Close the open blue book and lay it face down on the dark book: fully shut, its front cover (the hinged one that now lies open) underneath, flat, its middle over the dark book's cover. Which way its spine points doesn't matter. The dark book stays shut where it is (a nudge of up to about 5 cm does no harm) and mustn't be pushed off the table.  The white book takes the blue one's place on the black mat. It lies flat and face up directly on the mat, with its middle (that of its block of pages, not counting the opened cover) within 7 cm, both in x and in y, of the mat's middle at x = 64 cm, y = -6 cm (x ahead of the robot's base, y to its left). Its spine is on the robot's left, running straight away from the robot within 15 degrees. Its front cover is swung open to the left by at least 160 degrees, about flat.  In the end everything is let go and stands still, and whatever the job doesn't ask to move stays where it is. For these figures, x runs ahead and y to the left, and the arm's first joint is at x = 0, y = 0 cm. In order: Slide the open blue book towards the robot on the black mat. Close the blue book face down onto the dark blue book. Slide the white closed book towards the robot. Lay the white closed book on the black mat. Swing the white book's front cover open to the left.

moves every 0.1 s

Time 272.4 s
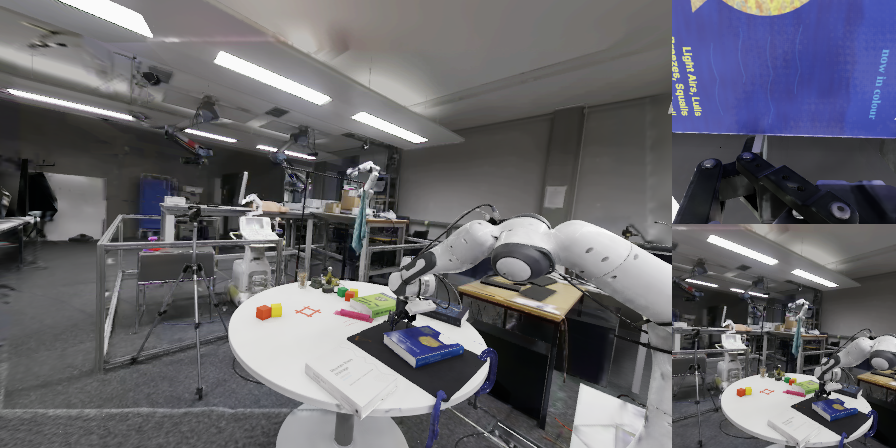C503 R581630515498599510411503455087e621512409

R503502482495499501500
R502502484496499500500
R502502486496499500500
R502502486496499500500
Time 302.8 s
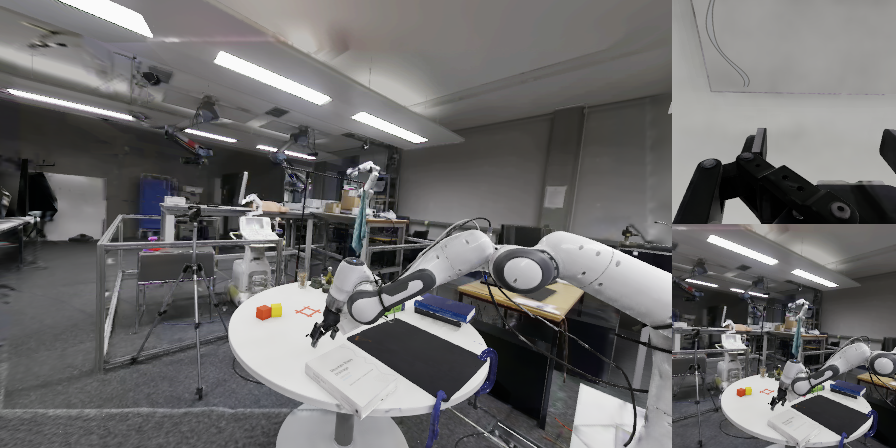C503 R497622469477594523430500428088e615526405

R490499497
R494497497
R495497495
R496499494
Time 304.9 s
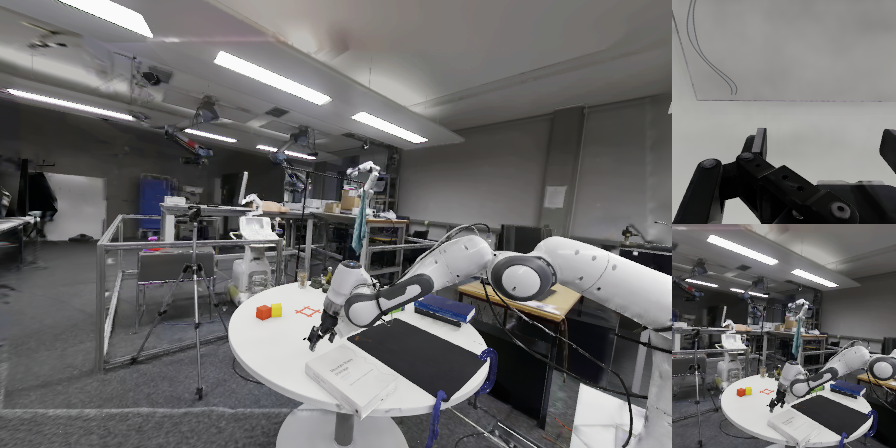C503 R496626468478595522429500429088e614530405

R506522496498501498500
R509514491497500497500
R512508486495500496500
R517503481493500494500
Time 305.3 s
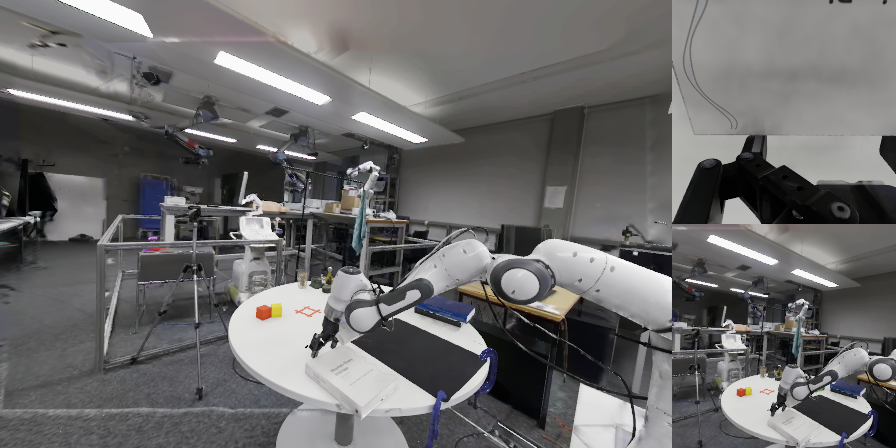C503 R499631466481596520429501430088e614532405

R522501477492500493500
R525501473491500492500
R526501471491499492500
R524502474492499493500
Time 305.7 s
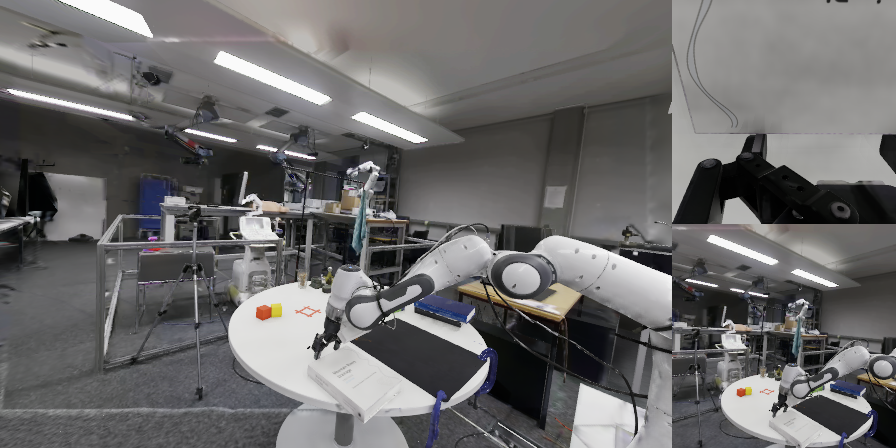C503 R502631463485598516428500431088e614529406

R521502477494498494500
R518502481495498495500
R515503483496498496500
R514503485496498497500
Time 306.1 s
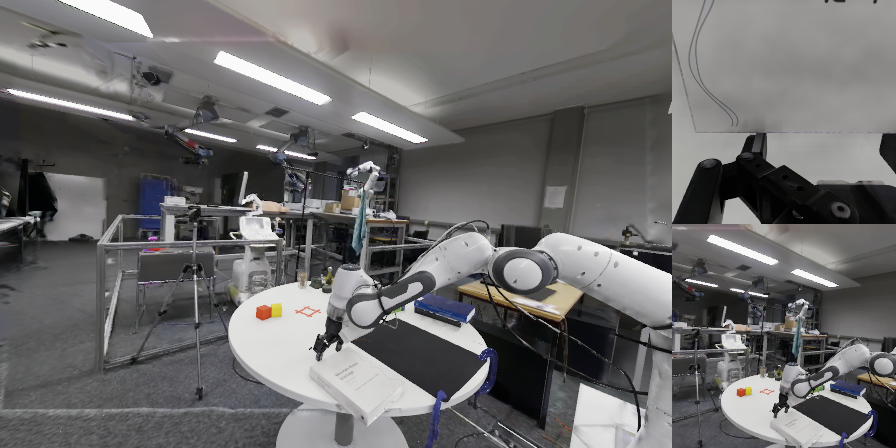C503 R503630461487598514428500431088e615527405

R513503486496498497500
R513503486496498497500
R512503487496498497500
R511504488497498497500
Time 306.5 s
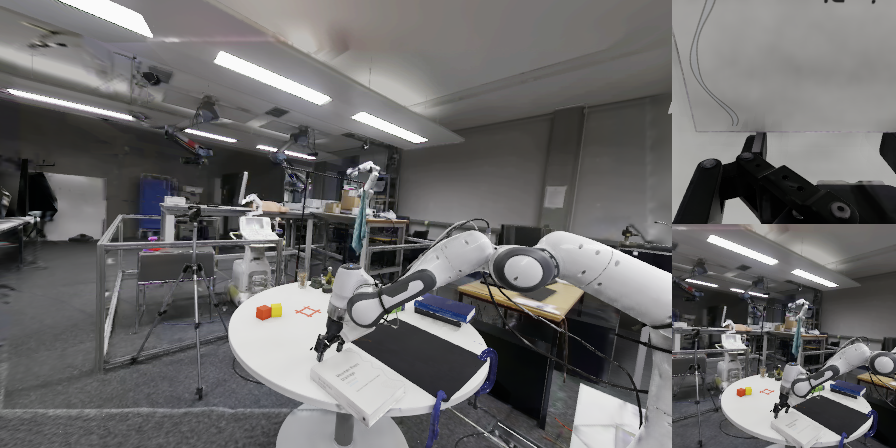C503 R504630460487598513428500430088e615525405

R510504490498499497500
R508505493
R506505496
R503504499
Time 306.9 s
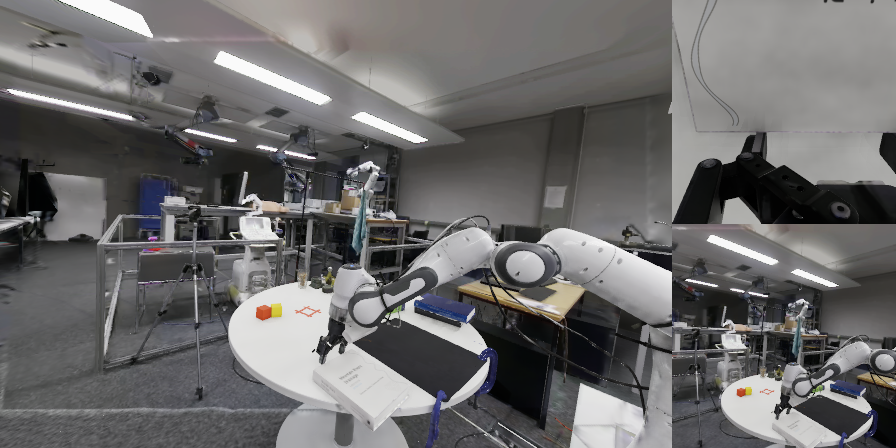C503 R506630457489599511429500430088e615523405

R501503501
R500503502
R499502502
R499502502
R499502502
R499502502
R499502502
R499502502
R499502502
R499502502
R498502503
R496501505
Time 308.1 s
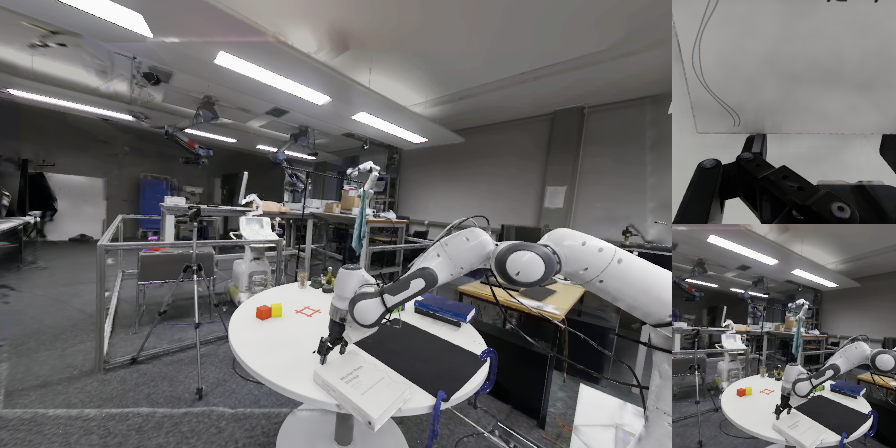C503 R507631457490599511429500430088e615523405

R492497508
R488493510
R485482512
R482472514
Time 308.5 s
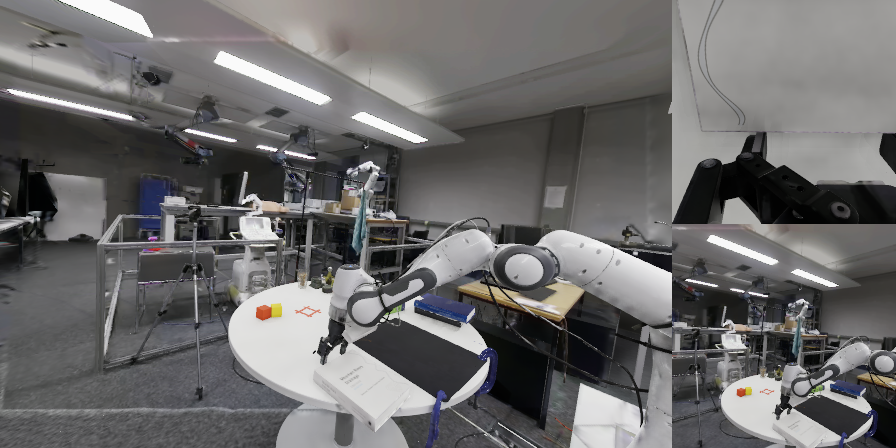C503 R507631458492599510429502430088e615524405

R485461508503498502500
R489455502505497502500
R504454484512492499500
R520453469519488495500
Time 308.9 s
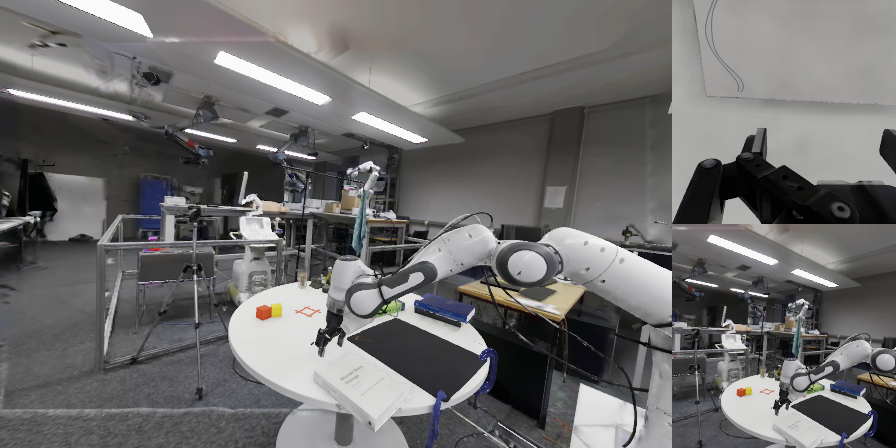C503 R505623457492599515433506426088e615520402

R537453452527483492500
R550454439532481491500
R560457431534479491500
R570464426533479490500
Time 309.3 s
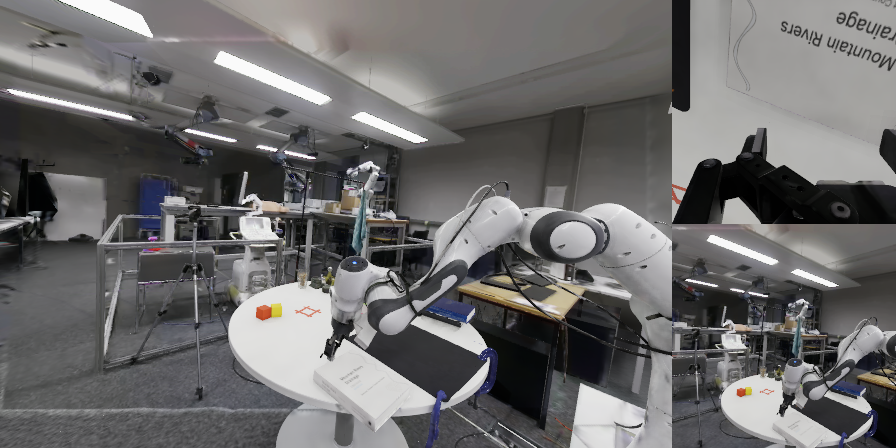C503 R513611441497589546452539421088e617500384

R572477430532477489500
R564482436530475490500
R548487448528471490500
R536490458527470489500
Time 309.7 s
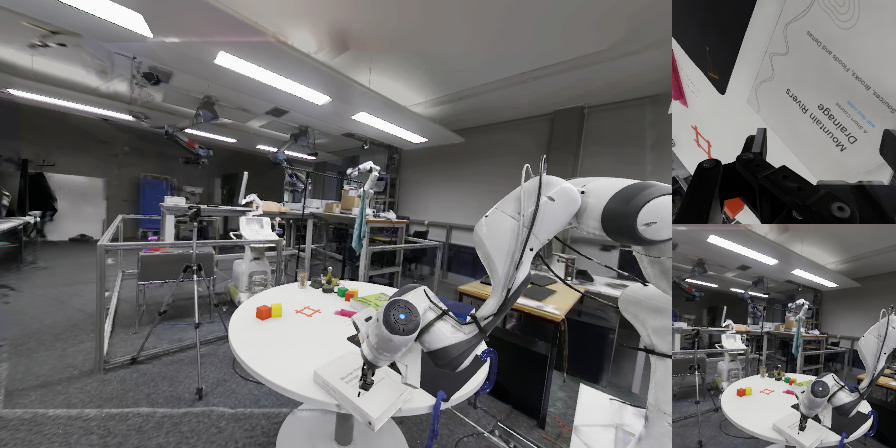C503 R531609422494570571481569430088e623487365

R527494466526469487500
R520498470526468486500
R514501471525468487500
R511502471524469488500
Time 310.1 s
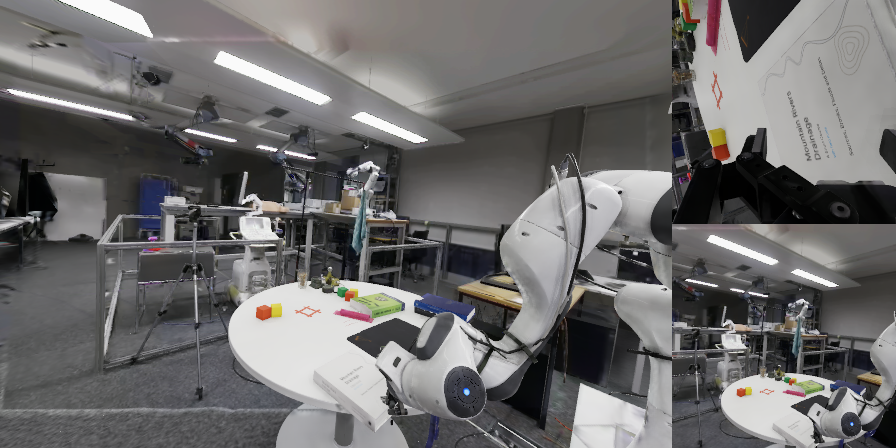C503 R539611414480551584515586451088e626485355

R505502476519475491500
R501502480514480494500
R495500486508487498500
R491498491504492500500
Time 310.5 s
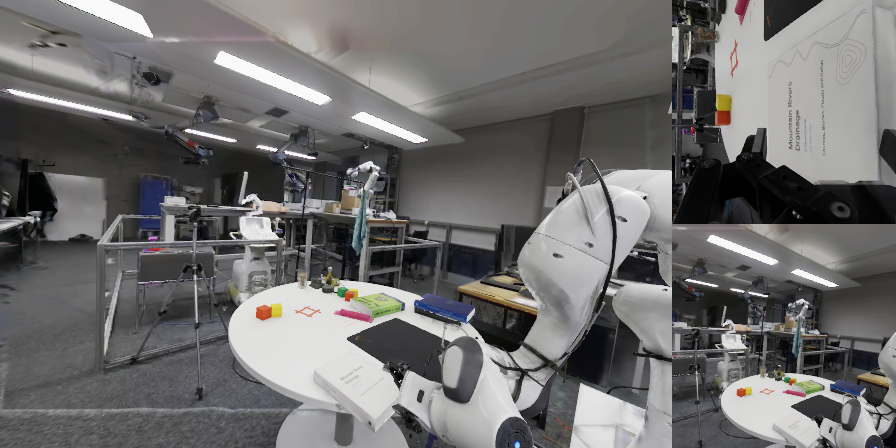C503 R543612409470541586531590468088e626486349

R489497494501495502500
R488496495500496503500
R489497494500496503500
R489497493500496503500
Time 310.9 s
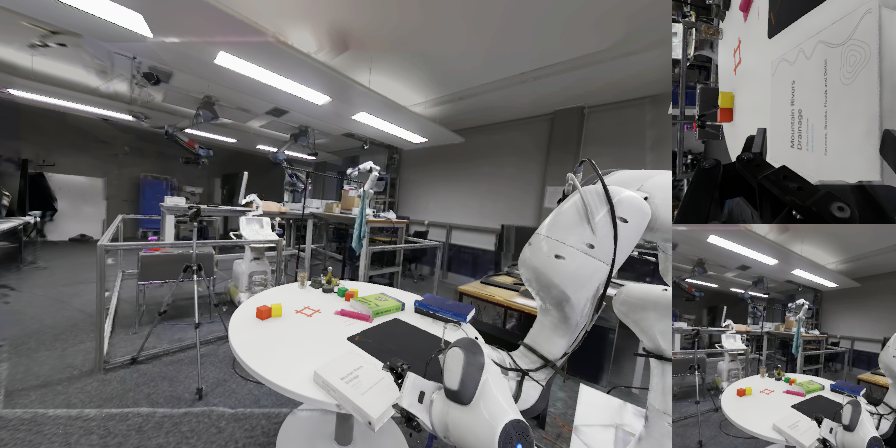C503 R543612409468539586531590470088e627486349

R490498493499497503500
R492499494499498502500
R495500496
R497501498
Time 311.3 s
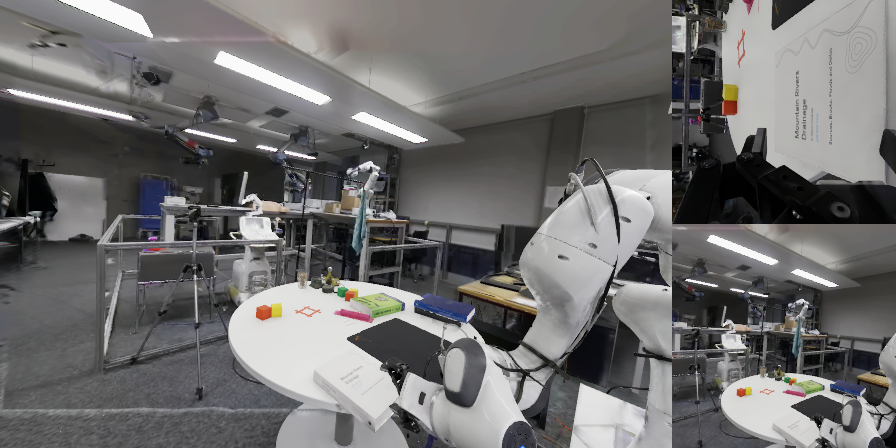C503 R541611408466539586530591471088e627486348

R499501499
R500502499
R500502499
R500502499
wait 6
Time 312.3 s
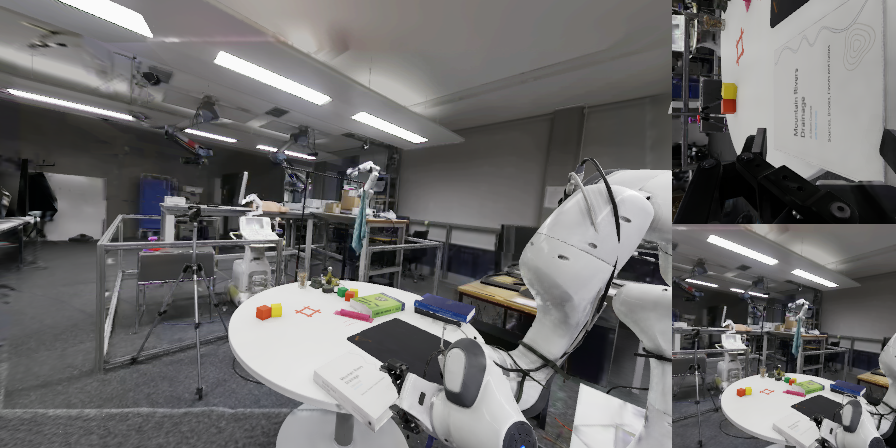C503 R540611408466539585530591470088e627486348

hold
hold
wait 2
R501506500499500499500
R501512501498499498500
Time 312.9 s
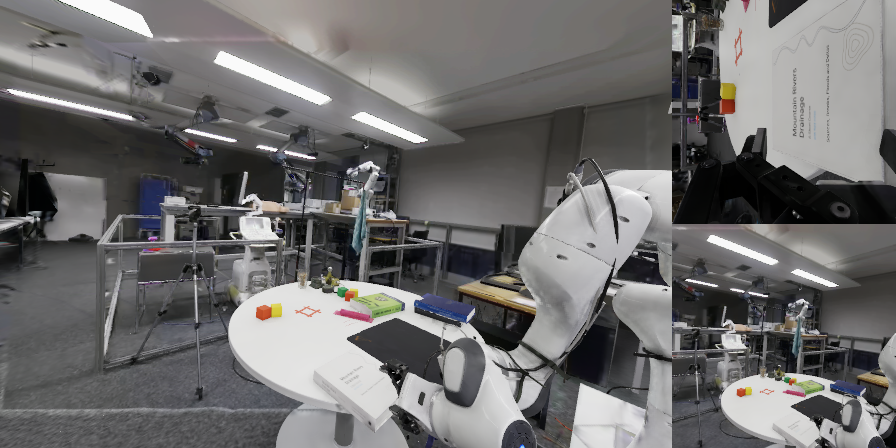C503 R540612408466540585530590469088e626487349

R503526502497499497500
R503538503496498495500
R502541503496498496500
R500540503497498497500
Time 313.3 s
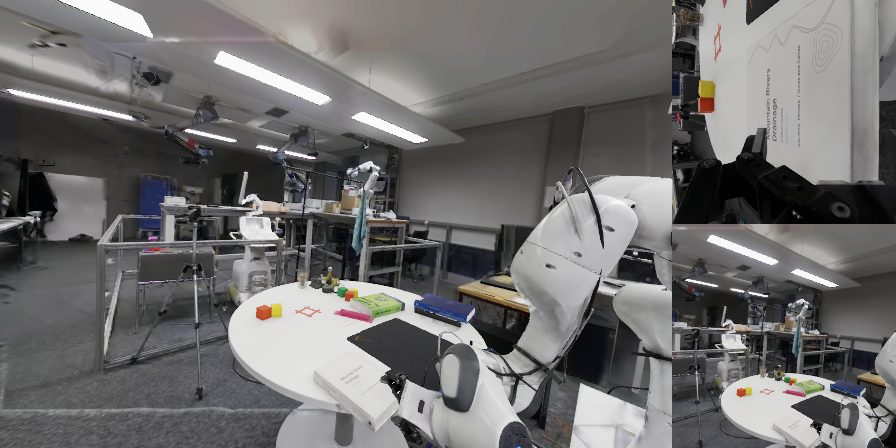C503 R542621408466546582535587465088e623489350

R498530503
R496522503
R493515507
R490511511502500502500
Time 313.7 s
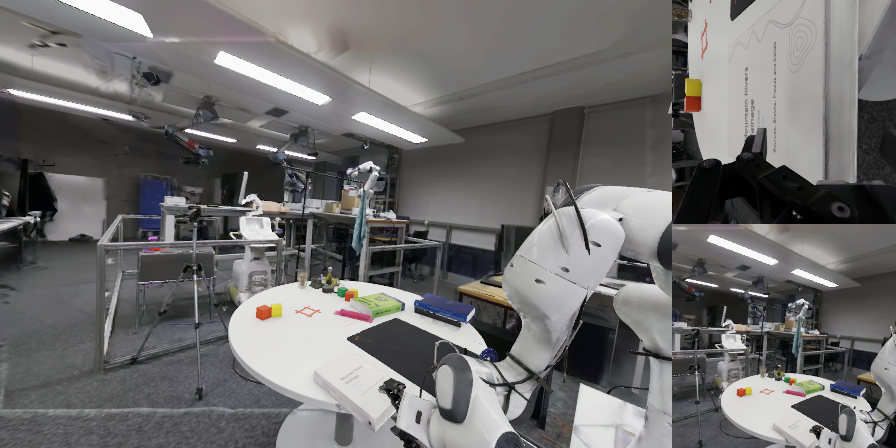C503 R542627409467547582536586465088e620494350

R488509518503500503500
R486509523504500504500
R486508526504500505500
R486507527505500505500
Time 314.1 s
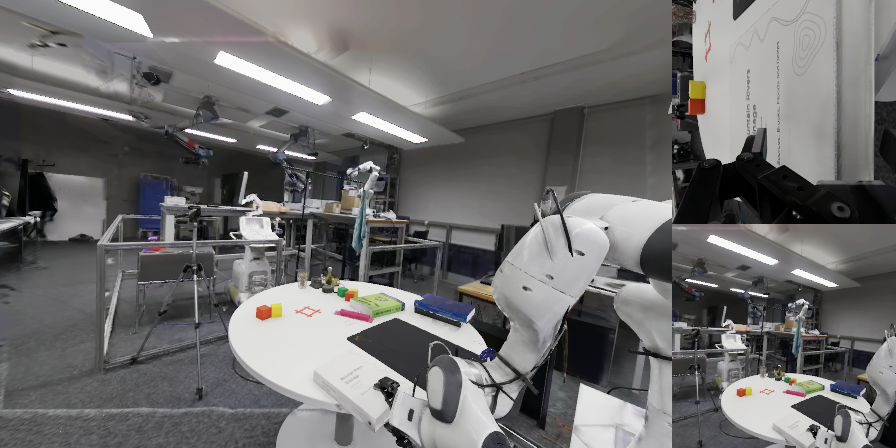C503 R539630415466545583533588466088e617498352

R488505522505500504500
R489502516504499504500
R492499508504499503500
R495497504503499502500
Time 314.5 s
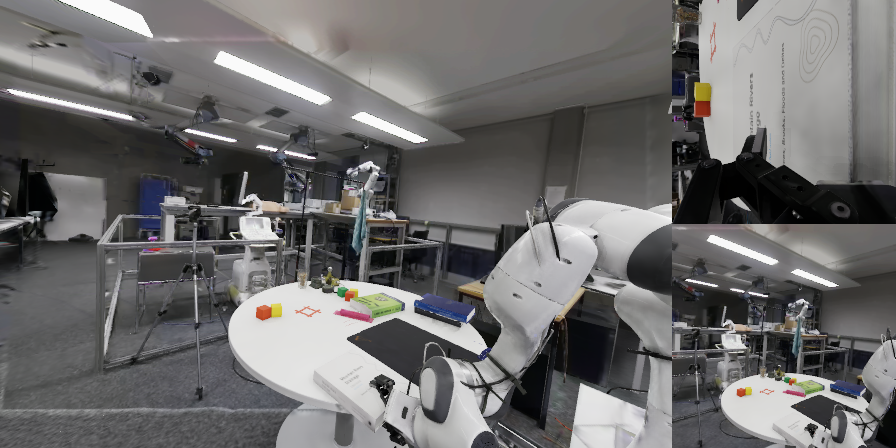C503 R537631419465542583531589468088e615501352

R497492501503499502500
R498488500503500502500
R499479498504500503491
R501471497505500504491
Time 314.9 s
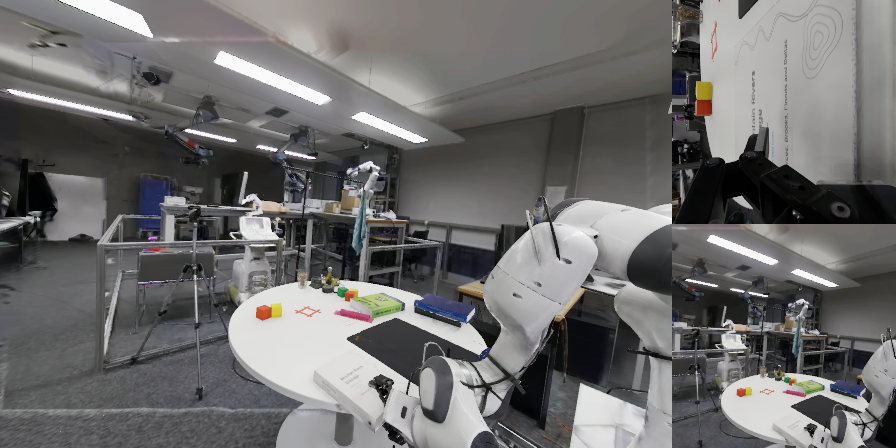C503 R536630419464542583531590468081e616500352

R502462495506500505483
R504455495507500506489
R504449496508500507477
R504445499509500507486
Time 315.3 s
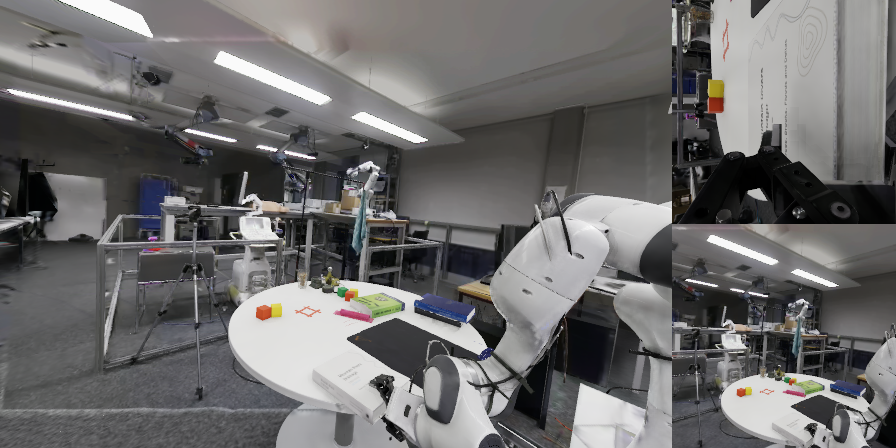C503 R536625416463539584528591471061e617498351

R505451499508500506481
R505455502507500505491
R505465502506500504460
R505470503506500504460
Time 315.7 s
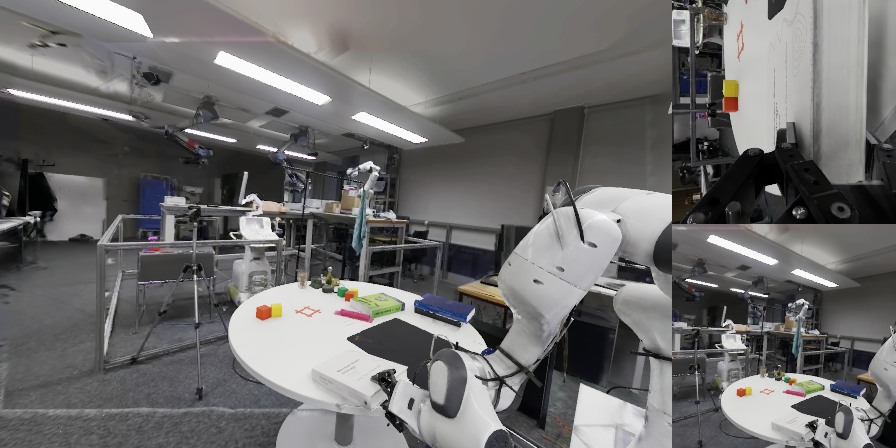C503 R536619416462536585526593473045e620494350

R505474503505500503460
R505477502505500502460
R505479502505500502460
R505479502505500502460
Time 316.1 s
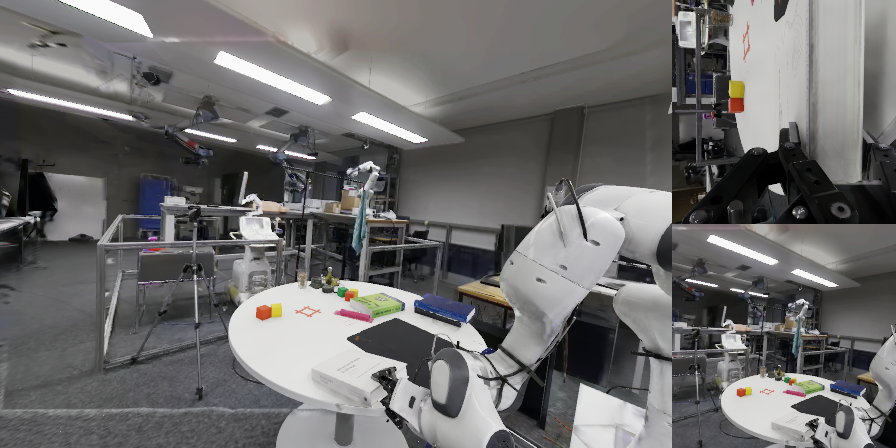C503 R536617416461533586524594475041e621493349

R504482502504500502490
R504487500502500501460
R502493499501500500461
R499494500501500501461
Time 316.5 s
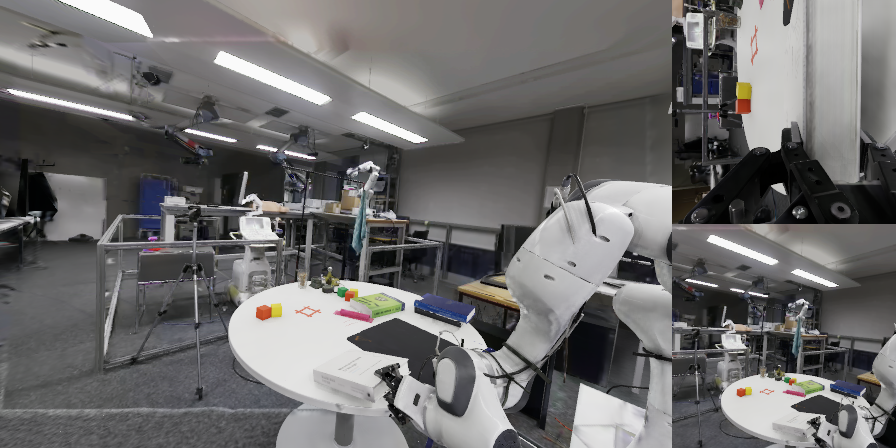C503 R538614416461532586524594477039e622492349

R497494501501500501461
R496495502
R496495502
R496495502
R496496502
R496496502
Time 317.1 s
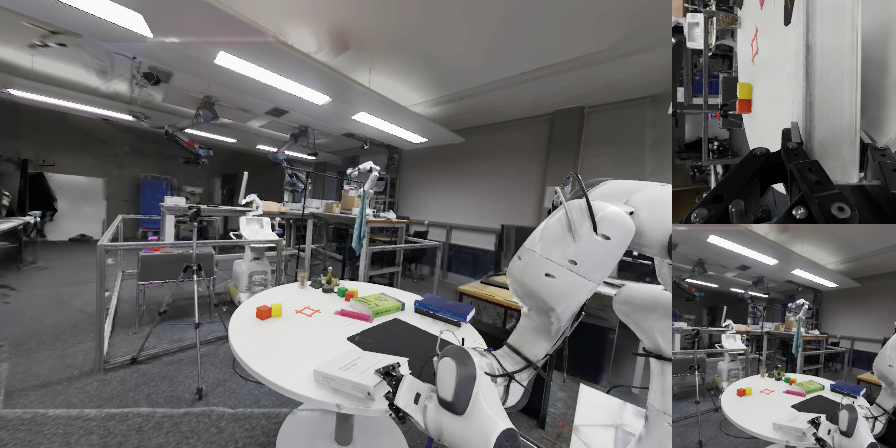C503 R538614416461532586524594476039e622491349

R497497502
R497498501
R497498501
R497499500
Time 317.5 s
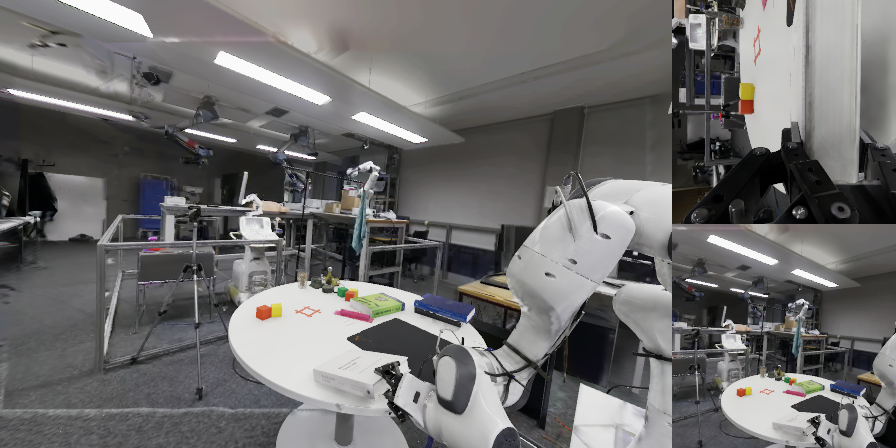C503 R538613416461531587523594477039e623491349

R498500500
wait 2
R499502500
R500502500
R500503499
R500503499
R500503499
R500503500
R500503500
R500499500500500500490
R500495500501500501490
R500486500503500503490
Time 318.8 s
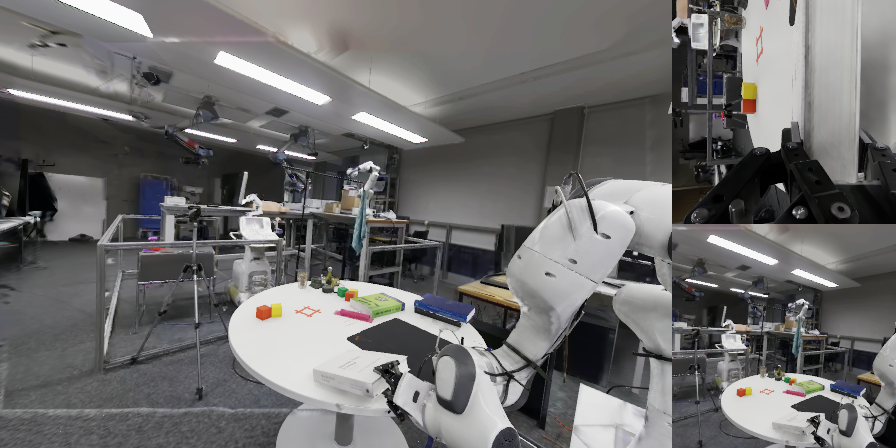C503 R537612417461530587523595478039e623491348

R500476500505500506490
R502467502507500508490
R504460503508500509490
R517459515508502508490
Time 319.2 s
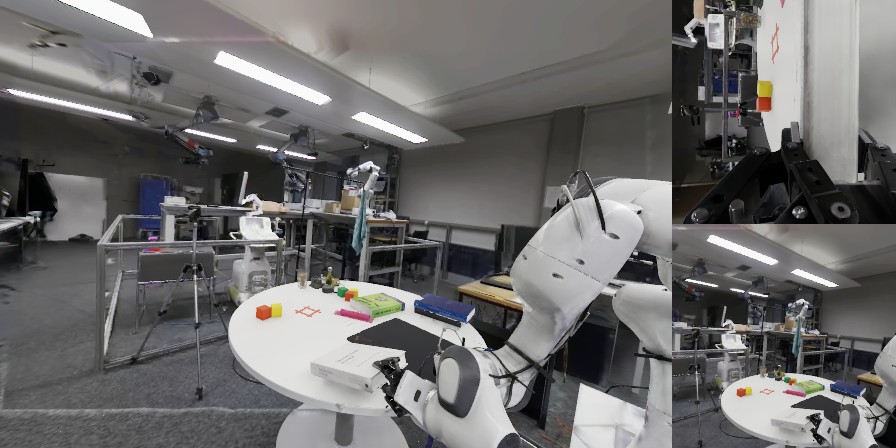C503 R536607417459523588518597483039e624490347

R528461525506502507490
R544468541504503505490
R557474553502504503490
R565478561501505502490
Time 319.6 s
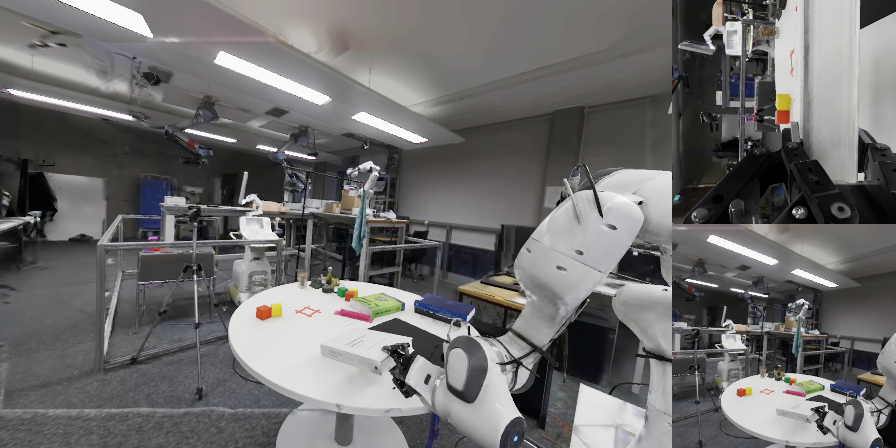C503 R545601428459518589515598487039e626486349

R569481563500506501490
R569482563500506501490
R568483562499505501490
R566483560499505502490
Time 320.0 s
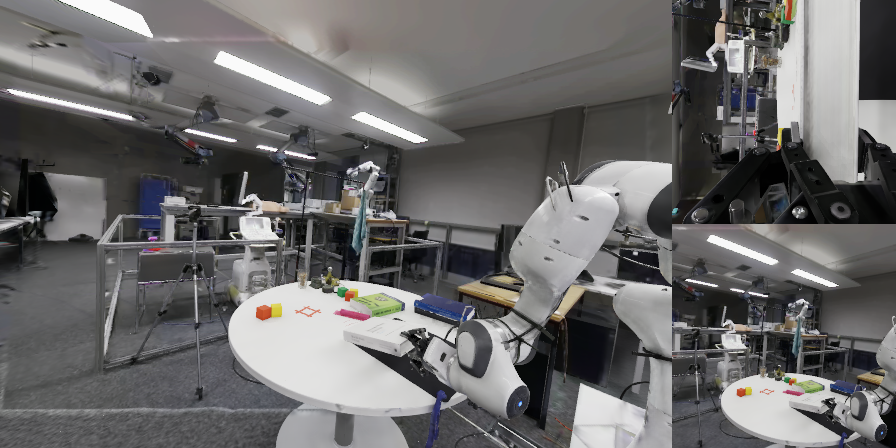C503 R564599447462517591515598488039e629481357

R566483560499505502490
R564485559498505502490
R563486558498505501490e522479539
R557490554496505500490e523480539
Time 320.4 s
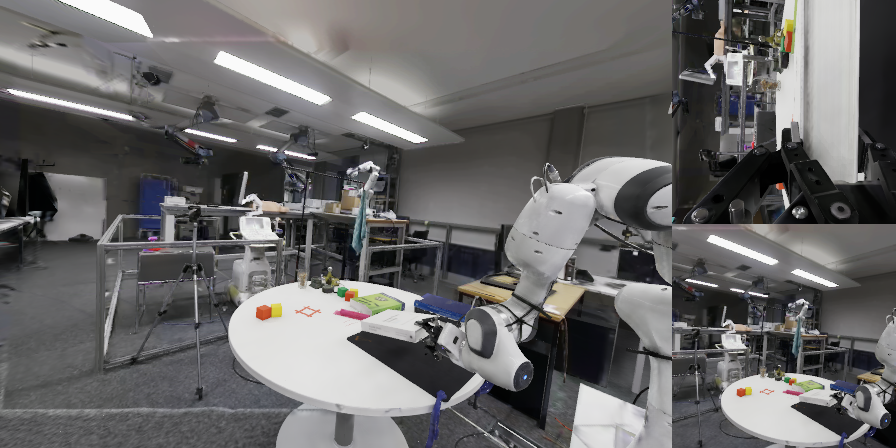C503 R581598465464518592516598487039e632478365

R551493550494505498490
R539497541491505496490
R528501533489505494490
R515504523489504493490
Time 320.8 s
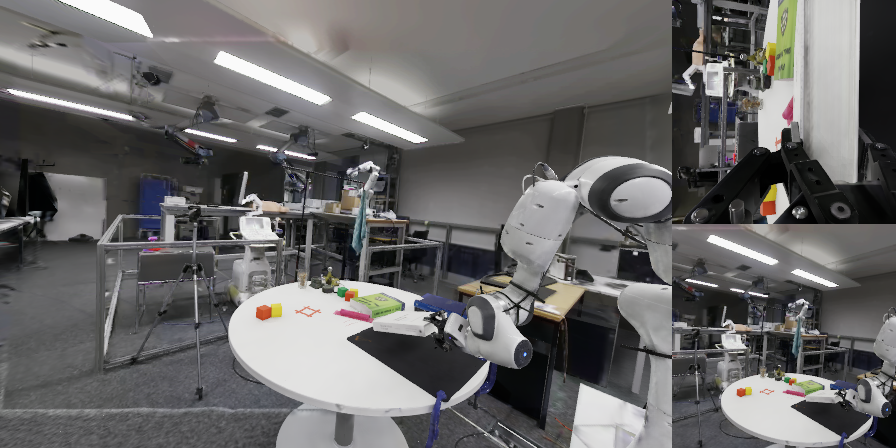C503 R592600476468527591521595479039e635476374

R505506518490503493490
R499508513492502494490
R498511511494502495490
R500513510497502497490
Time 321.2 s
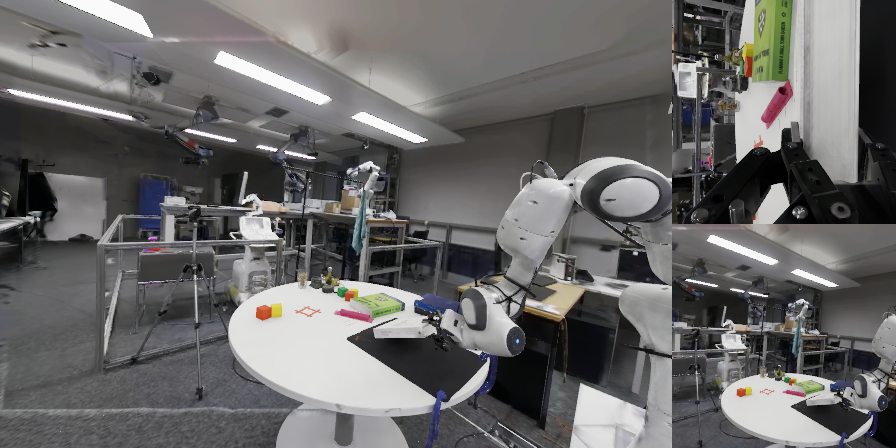C503 R592603478471536588526592471039e635476376

R501516510
R502516509499502499514
R502514509
R502511510498502500516
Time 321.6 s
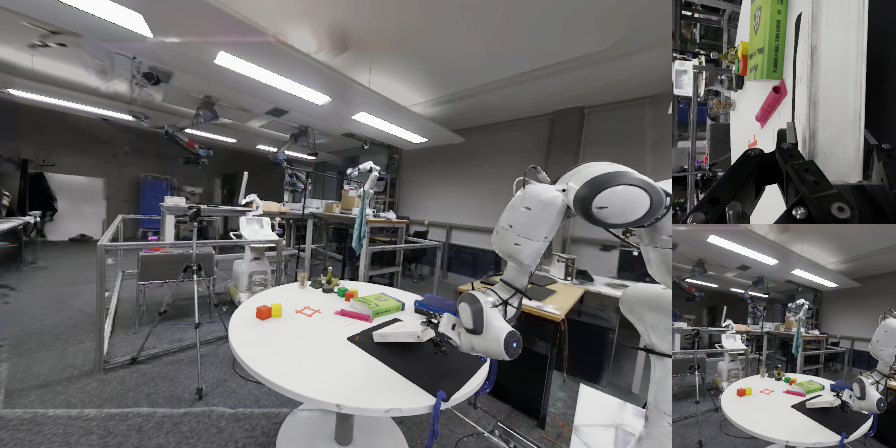C503 R591606479470536588528592472050e632478376

R503513509495502498510
R505520508492503495519
R506527507489503493517
R507533505487503490525
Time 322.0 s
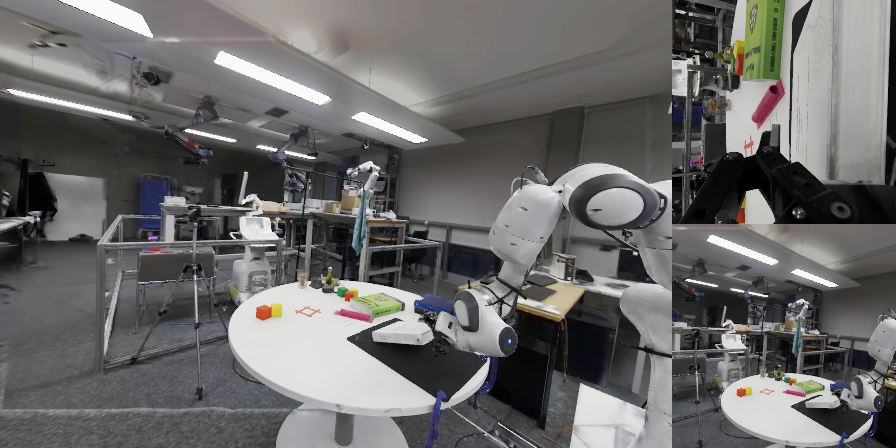C503 R590608481471540587529590469072e631479378

R508536504487502489517
R509537500486502488512e491512519
R511539495486502488500e492512518
R513535492487502490500
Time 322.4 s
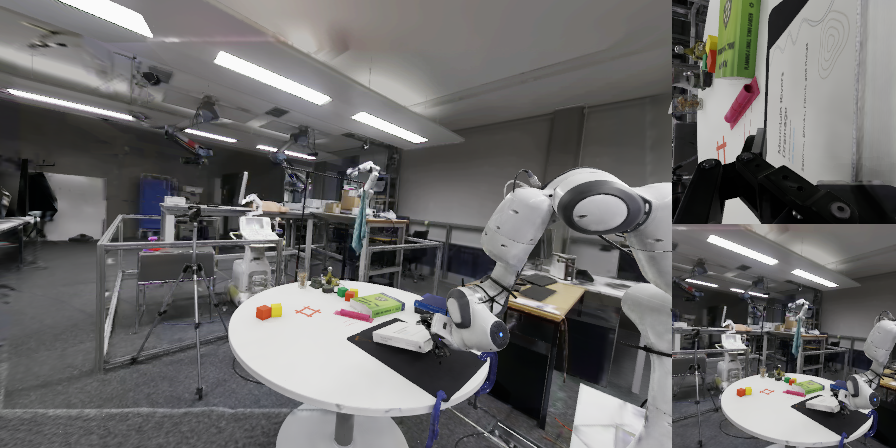C503 R590614481475549584537585462088e629482380

R515532488488503491500
R518527484490503493500
R522523481491503494500
R524519478492504495500
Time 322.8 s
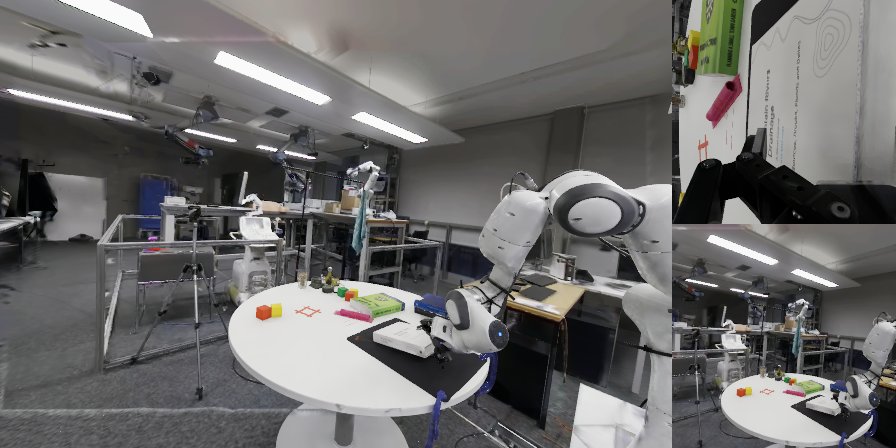C503 R592618479476553582541582459088e628483381

R527516476493504496500
R525513477493504496500
R522510479494504497500
R518507483495504498500
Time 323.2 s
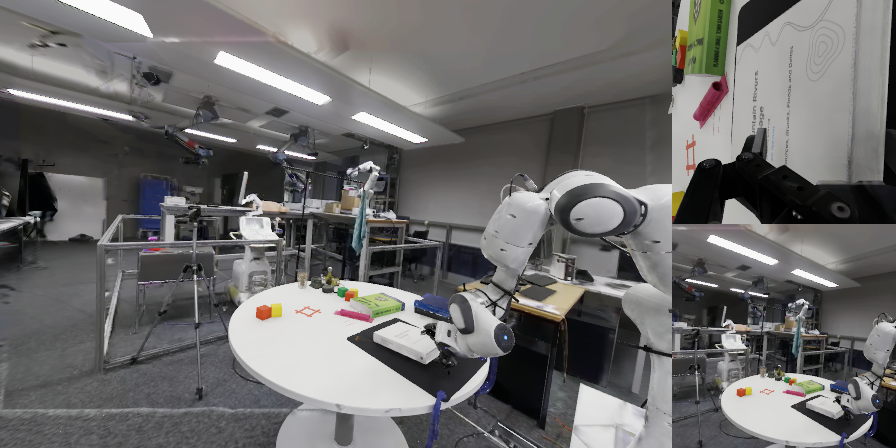C503 R595621476477555580543580457088e628483381

R516505486495504499500
R515504488495504499500
R514503489495504499500
R513503489495504499500
